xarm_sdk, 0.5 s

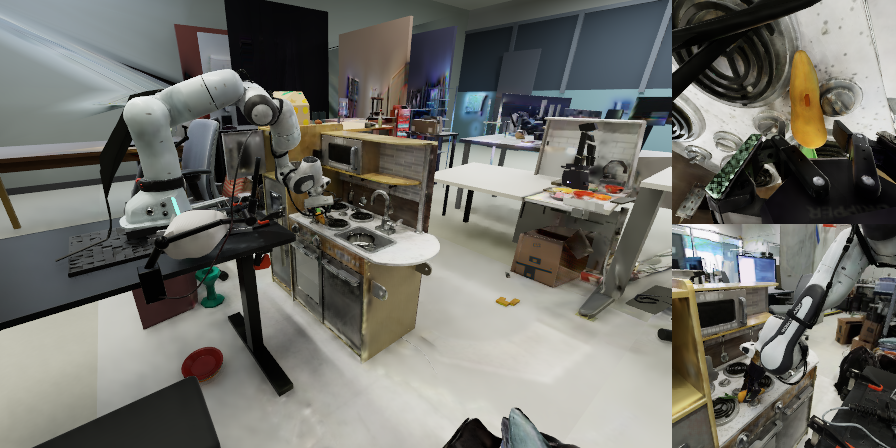R 676 101 27, 29 27 -92, -86 49 -13, 61. Camera -111 -1161 590, 53 76 -38, 82 -58 0
arm.set_servo_cartesian([676.3, 100.6, 26.9, -172.0, 21.6, -116.5])
arm.set_gripper_position(588)

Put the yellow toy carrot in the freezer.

arm.set_servo_cartesian([678.5, 100.8, 23.9, -171.8, 21.7, -117.0])
arm.set_gripper_position(586)
